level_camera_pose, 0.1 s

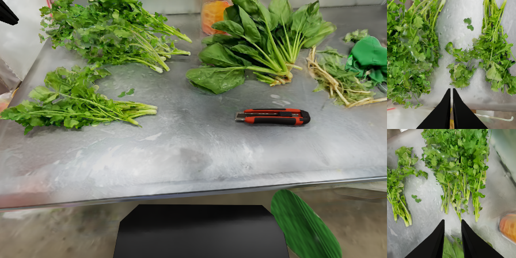R -68 121 389, -46 87 21, 41 0 91, 22. L -307 150 302, 32 92 23, -3 25 -97, 3. Base. Camera 318, 0 86 50, 100 0 0
R483530347454587521541500591022 L423538326532592523497525403003 B500500500

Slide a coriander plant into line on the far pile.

R483530347455587521541499591022 L419540331535590528500529404004
